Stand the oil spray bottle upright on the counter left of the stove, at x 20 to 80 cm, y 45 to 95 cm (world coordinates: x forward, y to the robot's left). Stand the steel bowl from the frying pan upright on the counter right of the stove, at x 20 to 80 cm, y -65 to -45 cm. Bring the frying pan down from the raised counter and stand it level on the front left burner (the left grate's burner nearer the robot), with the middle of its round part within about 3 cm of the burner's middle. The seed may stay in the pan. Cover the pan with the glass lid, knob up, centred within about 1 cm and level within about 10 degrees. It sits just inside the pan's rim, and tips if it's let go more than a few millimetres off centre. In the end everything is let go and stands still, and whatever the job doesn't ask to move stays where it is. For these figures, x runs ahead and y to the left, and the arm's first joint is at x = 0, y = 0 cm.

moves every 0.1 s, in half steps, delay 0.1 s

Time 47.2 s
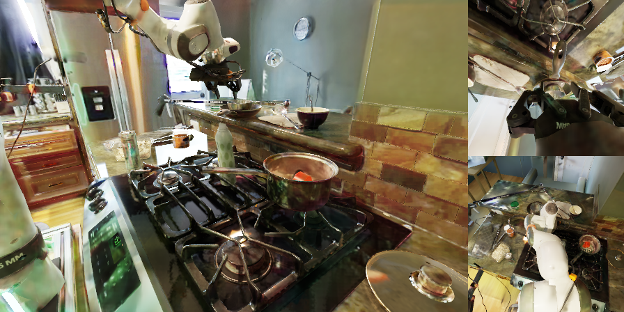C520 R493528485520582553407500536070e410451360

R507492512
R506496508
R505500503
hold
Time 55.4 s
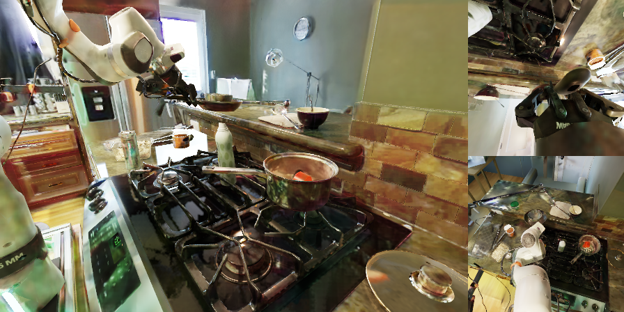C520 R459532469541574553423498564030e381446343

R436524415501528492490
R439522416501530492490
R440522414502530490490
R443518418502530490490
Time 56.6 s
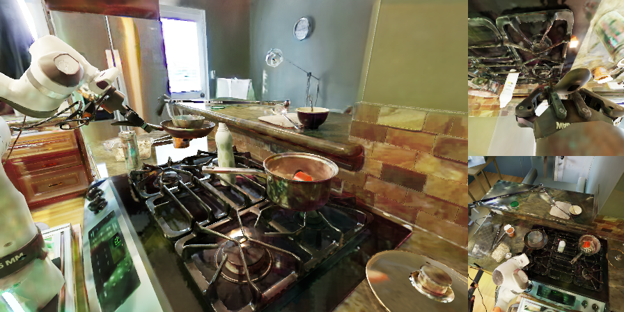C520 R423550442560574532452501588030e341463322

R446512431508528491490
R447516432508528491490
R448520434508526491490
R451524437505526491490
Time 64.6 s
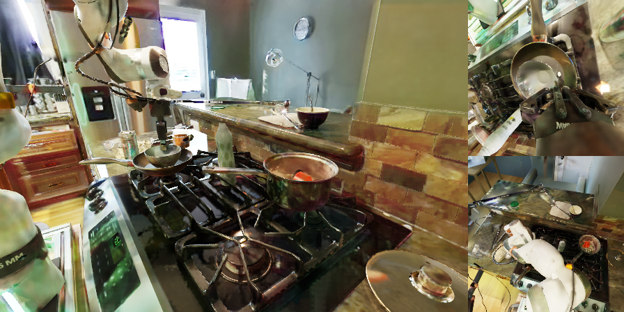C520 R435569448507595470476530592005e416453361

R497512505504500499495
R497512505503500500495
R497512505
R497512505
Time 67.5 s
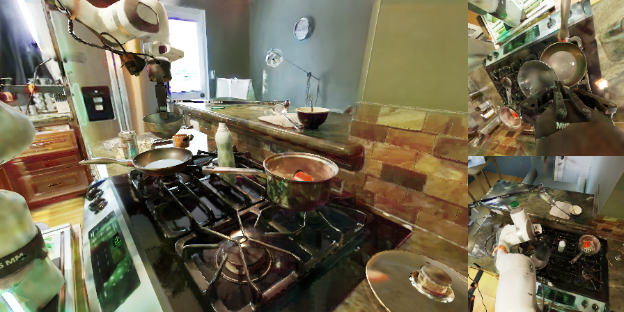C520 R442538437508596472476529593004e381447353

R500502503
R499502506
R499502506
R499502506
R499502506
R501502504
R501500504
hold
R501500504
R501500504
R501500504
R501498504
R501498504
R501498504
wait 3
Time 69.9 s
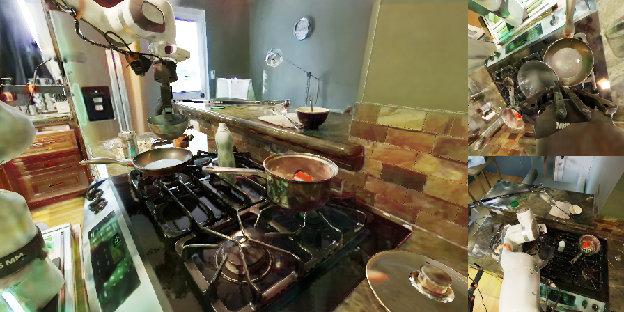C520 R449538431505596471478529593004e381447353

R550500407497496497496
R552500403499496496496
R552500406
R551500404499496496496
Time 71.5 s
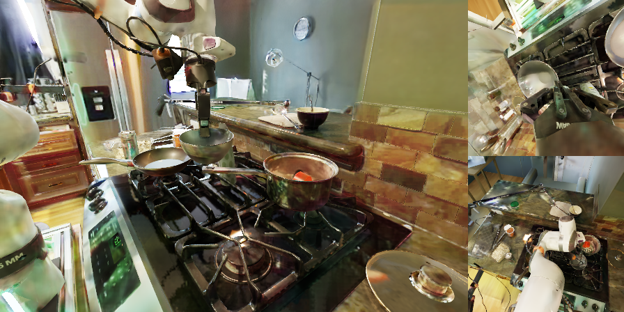C520 R483539383506595468481532593004e377447349

R552506409496496498496
R551510411496494498496
R553516413497494500496
R554522414496494501496
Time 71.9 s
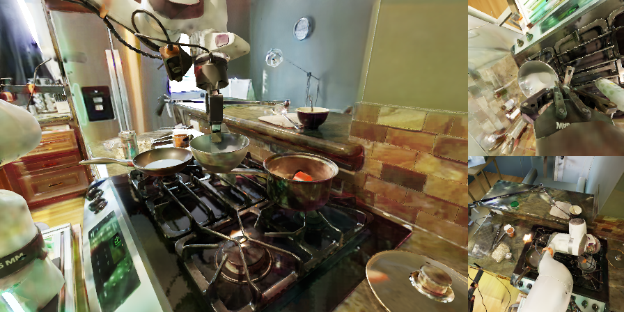C520 R491539372507594467483533593004e379447349

R552524416496494501496
R554528417496494501496
R555530419498494501496
R553530420498494501496
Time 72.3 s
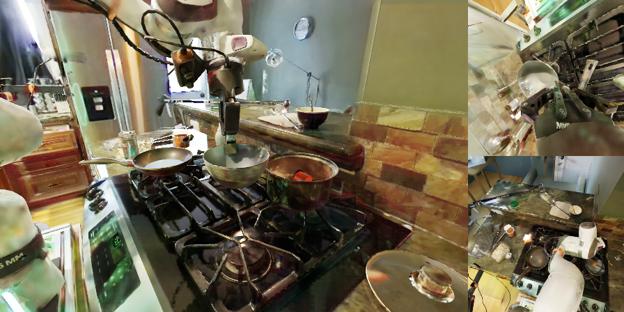C520 R499542360507594466483535592004e385446348

R553532420498494501496
R555534422496494501496
R554534424496494501496
R557534428497494503496
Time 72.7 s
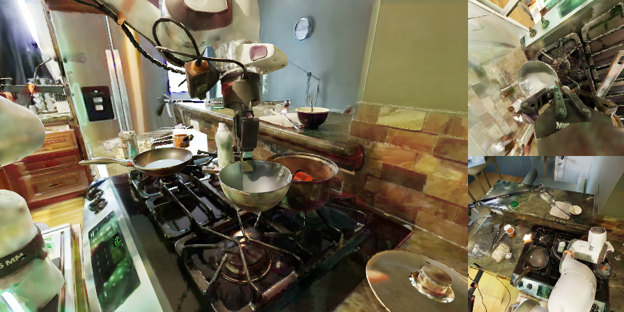C520 R506547349507593465484536592004e392446346

R559536426497494503496
R560536428
R561538427
R561538427498496501496
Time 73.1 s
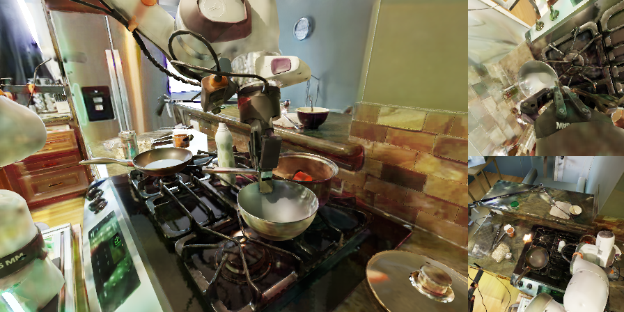C520 R515552336507593464485537592004e401446343

R560538428
R559538426497494503496
R561540427497494503496
R560540428497494503496
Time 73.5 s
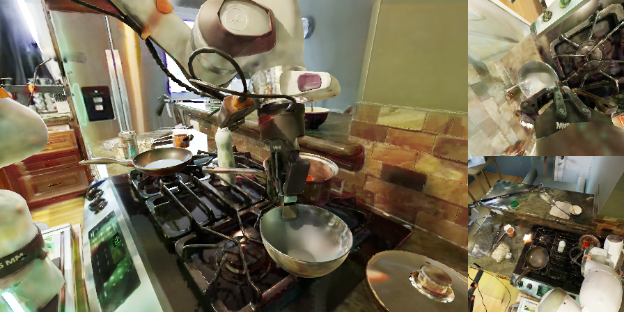C520 R523558325507593463486537592004e410448338

R561540427497494503496
R561540427496494501496
R561540427496494501496
R563542428497494503496
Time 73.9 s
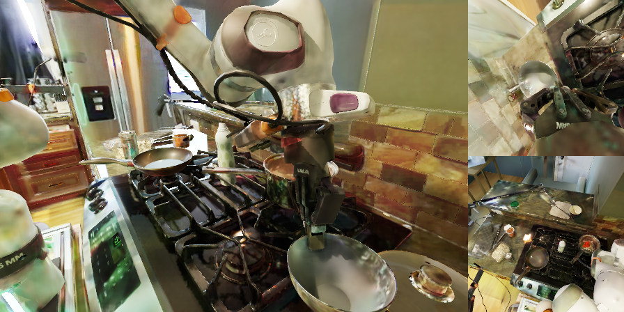C520 R530563316507592462486538591004e419450334

R563544428497494503496
R561544429497494503496
R558556435498494501496
R553568441498492501496
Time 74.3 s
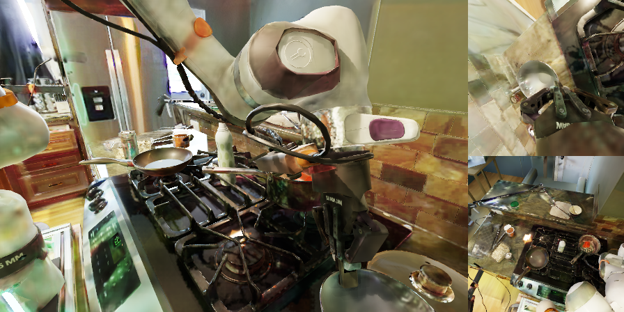C520 R538568305506592462488539591004e427455329

R548572448497492503496
R536572462497492503496e558540489
R528568474496492501496e550536495
R520556486496492501496
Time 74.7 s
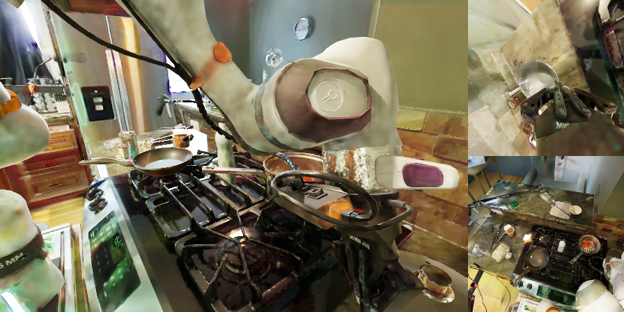C520 R543579298506592462488538592004e436460325

R512544495496492501496
R509534498496494501496
R507528499494496499496
R506518498494496499496
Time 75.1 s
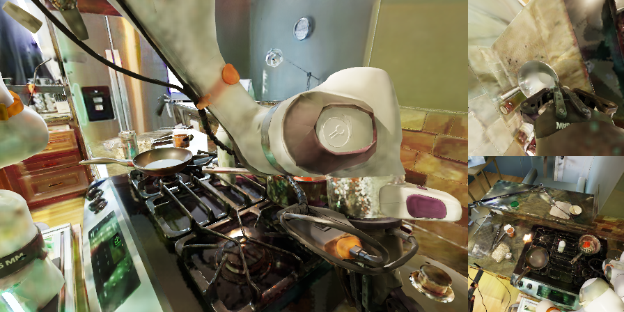C520 R544586297506593463486538591004e440463324

R504518499
R503516500497498500529
R503516500497498500530
R501516502497498500528
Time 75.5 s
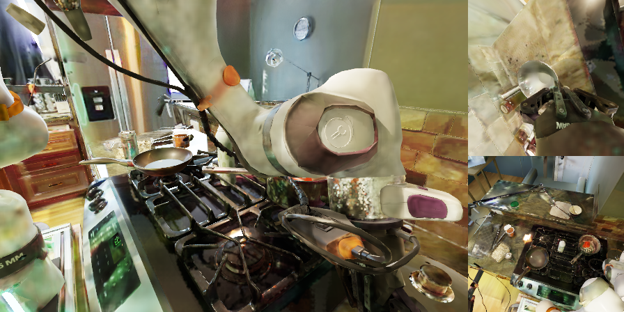C520 R545586297506592462485538591015e440464324

R500514500497496500519
R500510500497498500510
R500504500
hold
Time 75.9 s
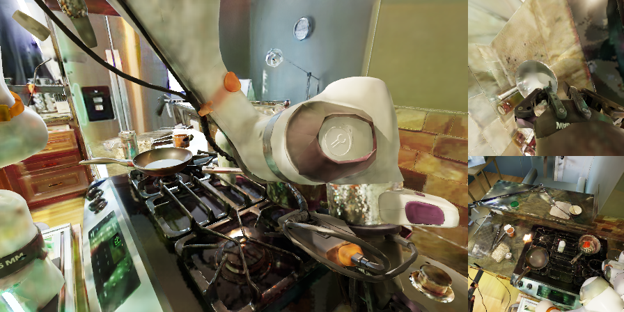C520 R545588297506592461485539591033e441464325

hold
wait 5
R498480507
R496464514
R501434533503500500500
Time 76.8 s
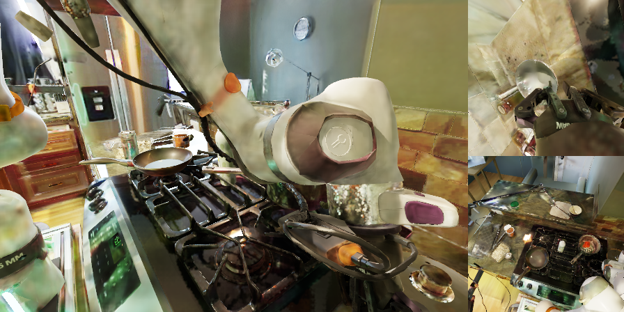C520 R546587297507592461485540590033e441464325

R504410549506502501500
R521414558514508501513
R537428560523510502513
R550448558527510504510
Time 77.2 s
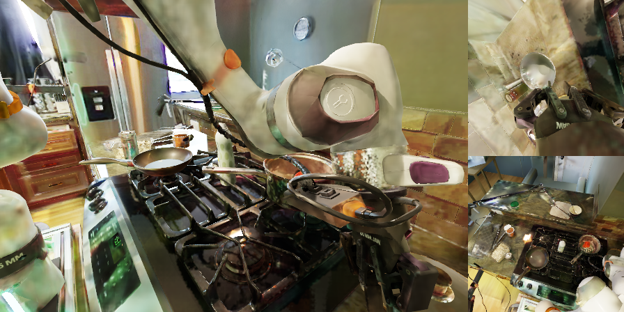C520 R550575304510593464490537592045e439462327

R563470552528510503513
R575486550531510503512
R582496549533508502509
R587502550535508502512
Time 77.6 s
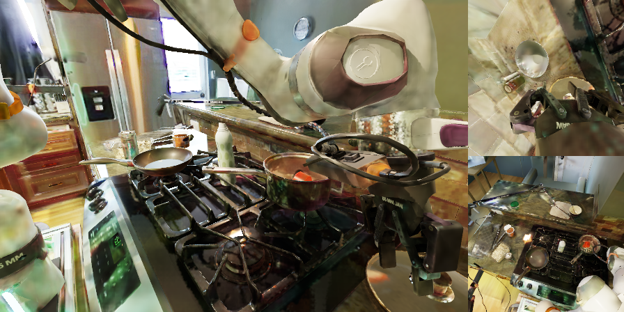C520 R560568310511596474497526596058e441464327

R583502548534508501511
R577500543533506502509
R564500538530504502500
R544502529523500502500
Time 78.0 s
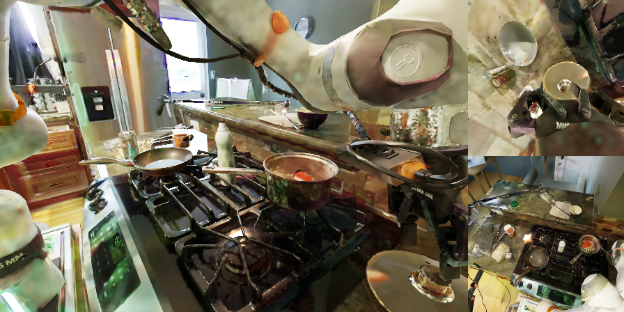C520 R571567316513598485503514599070e447470325

R534504526520498502506
R529504526518498503506
R526502525518498503500
R523500525517498504500
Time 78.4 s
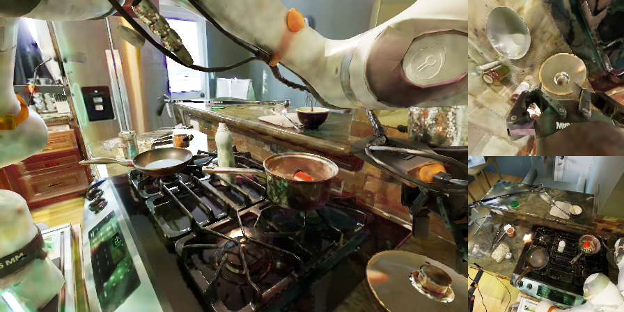C520 R577567318515598490506509599076e451474324

R519500523517498504500
R518502522517498504500
R514504520517496504500
R512504521514496504500
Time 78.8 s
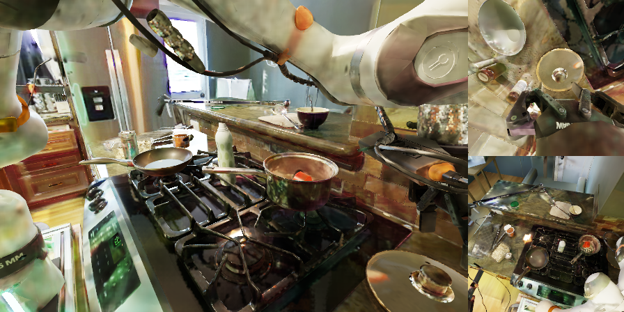C520 R580566319515599493507506600076e453476324

R512504521514496504500e516520500
R508504519514496504500
R503504516512496505500
R500504513509494505500
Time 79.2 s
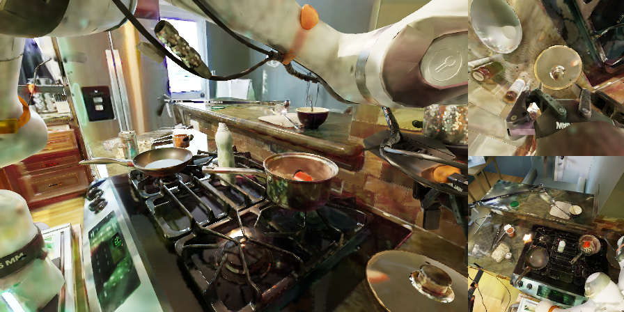C520 R581566320516599495508503600076e454477324

R497504513508494506500
R497504513508494506500
R497504513508494506500
R499504508505496503500
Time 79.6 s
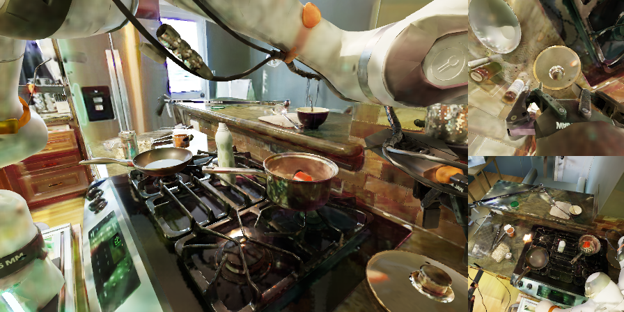C520 R581566321515599497507502600076e454478324

R501504504
R500504503
hold
hold
